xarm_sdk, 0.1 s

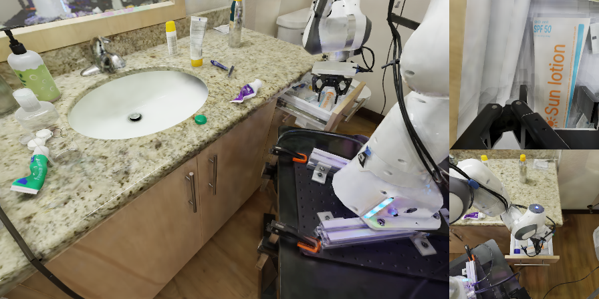R 481 -9 -107, -7 -19 -98, 33 92 -21, 55. Camera -341 296 368, 69 8 -72, 17 -98 5
arm.set_servo_cartesian([481.4, -9.2, -107.1, -168.0, -0.3, 160.2])
arm.set_gripper_position(558)

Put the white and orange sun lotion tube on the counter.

arm.set_servo_cartesian([483.3, -10.0, -108.1, -168.0, -0.2, 160.3])
arm.set_gripper_position(559)
